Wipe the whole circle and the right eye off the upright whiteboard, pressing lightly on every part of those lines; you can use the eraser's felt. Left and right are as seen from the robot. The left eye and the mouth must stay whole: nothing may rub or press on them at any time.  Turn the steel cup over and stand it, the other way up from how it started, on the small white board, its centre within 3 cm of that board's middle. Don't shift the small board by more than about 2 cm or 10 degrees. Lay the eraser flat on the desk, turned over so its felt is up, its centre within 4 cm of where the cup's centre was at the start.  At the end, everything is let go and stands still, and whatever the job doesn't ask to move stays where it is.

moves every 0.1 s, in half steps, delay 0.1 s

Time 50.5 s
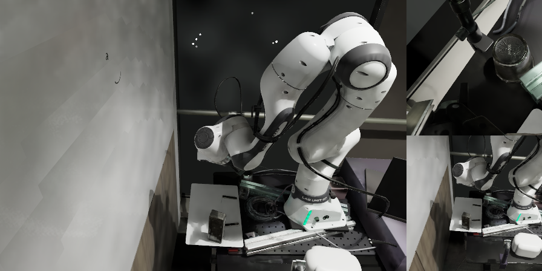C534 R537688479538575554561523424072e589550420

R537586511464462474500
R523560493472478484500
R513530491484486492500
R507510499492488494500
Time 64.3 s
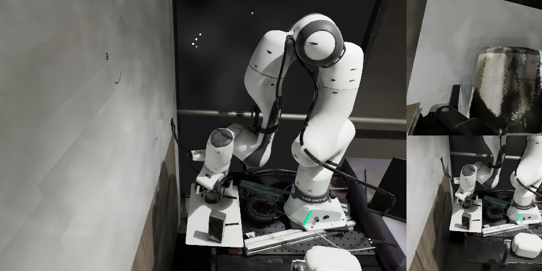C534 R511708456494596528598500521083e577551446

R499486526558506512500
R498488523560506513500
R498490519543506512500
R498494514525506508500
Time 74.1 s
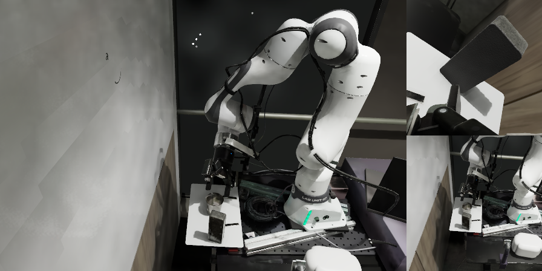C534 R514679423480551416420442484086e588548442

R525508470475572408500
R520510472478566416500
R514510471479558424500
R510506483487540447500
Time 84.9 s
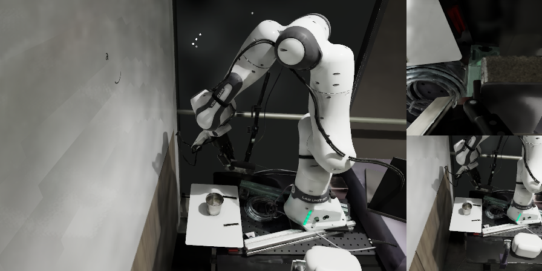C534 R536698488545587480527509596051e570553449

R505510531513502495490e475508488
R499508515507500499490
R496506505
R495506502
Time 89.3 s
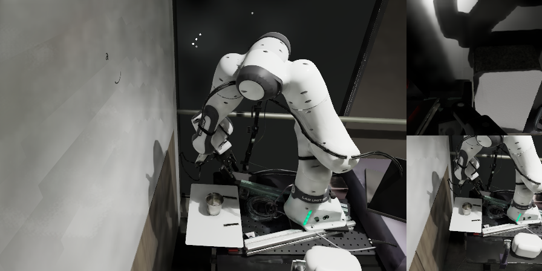C534 R540719495549586487528498596067e545568440

R484384486496500503521
R484370486496502503514e617422505
R490402484497504505512e598436509
R496440480497506505500
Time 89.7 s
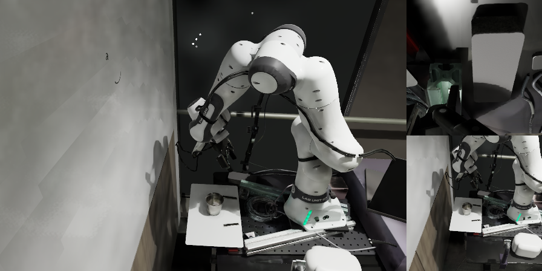C534 R537704496550586488526499597087e553562437

R507474481499506502500
R516490485
R517496488
R516498490
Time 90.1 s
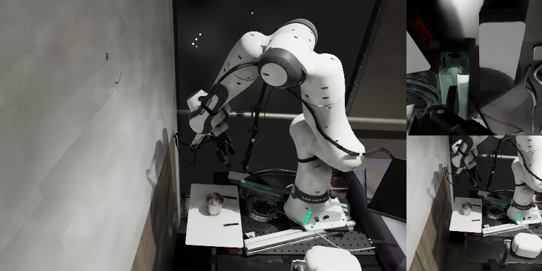C534 R535699495548587486527501596088e558558437

R511496490
R506496492
R501496494
hold
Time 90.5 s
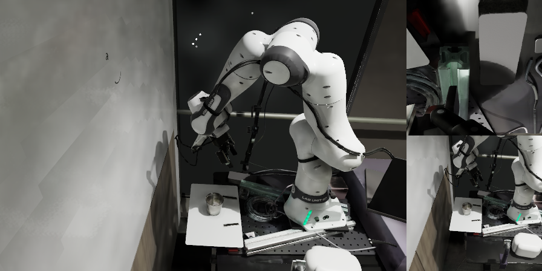C534 R537699494549586486528499596088e560557437

hold
hold
R498504504
R500504504
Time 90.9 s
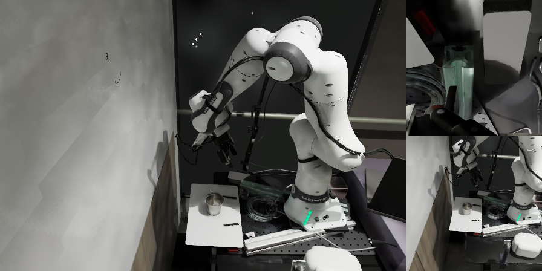C534 R537698493548587485529500596088e562556438

R500504504
R500504504
R500504504
R500504504
R500504504
R500504504
R500502504
hold
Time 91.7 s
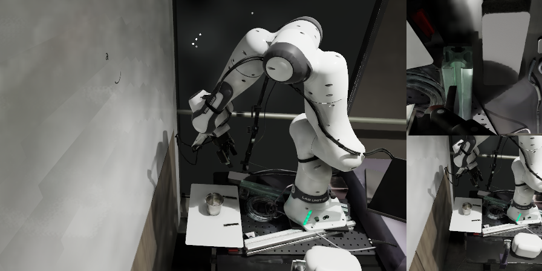C534 R537698493548587486529500596088e562556438

hold
hold
hold
hold
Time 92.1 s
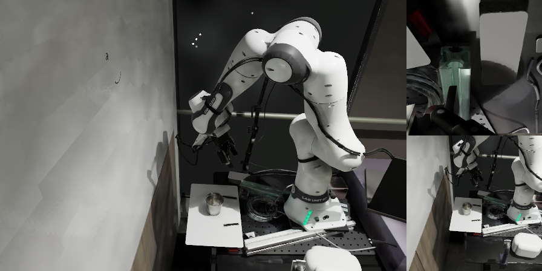C534 R537698494548586486529499596088e561556438

hold
hold
hold
hold
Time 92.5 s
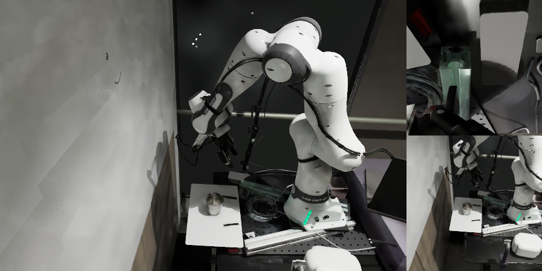C534 R537698494548586486529499596088e561556438

done
